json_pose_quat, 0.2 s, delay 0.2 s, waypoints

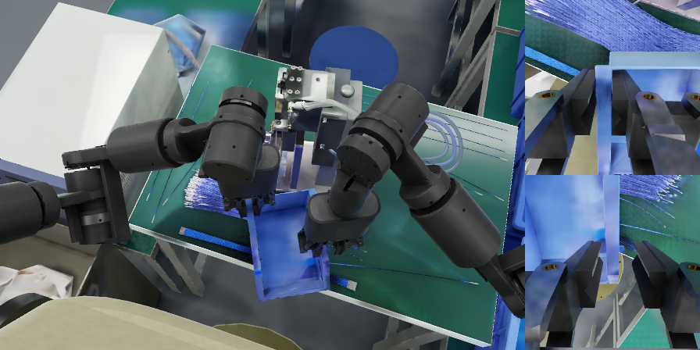R 322 -72 143, 0 -1 -100, 42 -91 1, 26. L 356 81 121, 0 0 -100, 44 -90 0, 12. Camera 69 -40 938, 40 13 -91, 32 -95 0
{"right": {"position": [0.322, -0.072, 0.143], "rotation": [0.005, 0.976, 0.217, -0.001], "gripper": 0.026}, "left": {"position": [0.356, 0.081, 0.121], "rotation": [0.002, -0.974, -0.226, 0.002], "gripper": 0.012}}

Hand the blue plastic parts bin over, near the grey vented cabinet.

{"right": {"position": [0.322, -0.072, 0.160], "rotation": [0.003, 0.976, 0.219, 0.000], "gripper": 0.018}, "left": {"position": [0.357, 0.081, 0.121], "rotation": [0.003, -0.974, -0.228, 0.002], "gripper": 0.000}}
